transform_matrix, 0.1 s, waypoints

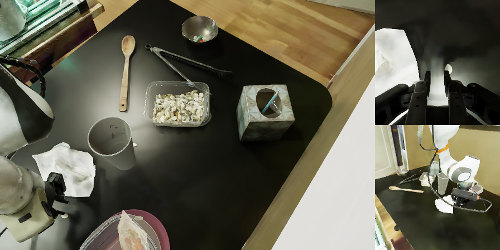R 557 -229 24, -2 3 -100, 51 -86 -4, 25. Camera 877 -109 723, -30 34 -89, 75 66 0
matrix: 0.858 0.513 -0.022 0.557 0.514 -0.858 0.028 -0.229 -0.005 -0.035 -0.999 0.024; gripper: 0.025

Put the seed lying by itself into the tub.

matrix: 0.850 0.526 -0.006 0.569 0.526 -0.850 0.004 -0.237 -0.003 -0.007 -1.000 0.011; gripper: 0.024
